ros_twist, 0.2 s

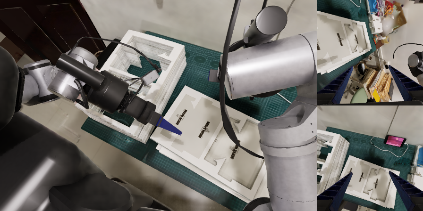R 435 -314 299, 51 16 -84, 28 -96 -2, 103. L 243 -198 264, 11 -82 -57, -21 -58 79, 103. Camera 105 -329 798, 31 33 -89, 47 -87 -16

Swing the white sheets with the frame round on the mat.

right_twist: {linear: {x: 0.000, y: 0.000, z: 0.000}, angular: {x: 0.00, y: 0.00, z: 0.00}}
right_gripper: {position: 0.103}
left_twist: {linear: {x: -0.178, y: 0.008, z: -0.120}, angular: {x: 0.38, y: 0.57, z: -0.11}}
left_gripper: {position: 0.103}
